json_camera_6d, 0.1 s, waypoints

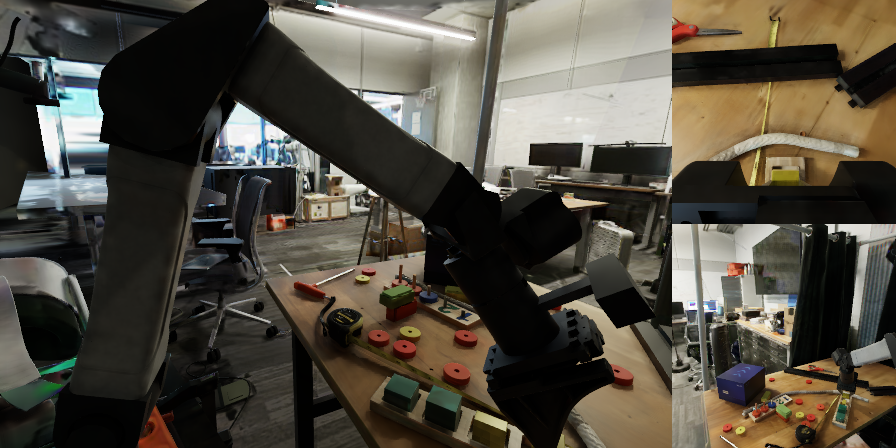R 207 209 335, 53 84 -14, -53 20 -82, 28. Camera 316, 1 -98 -22
{"arm": {"position": [0.207, 0.209, 0.335], "rotation": [0.662, -0.511, -0.548, -0.529, 0.199, -0.825], "gripper": 0.028}}

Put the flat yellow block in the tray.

{"arm": {"position": [0.206, 0.218, 0.338], "rotation": [0.679, -0.499, -0.538, -0.522, 0.187, -0.832], "gripper": 0.000}}
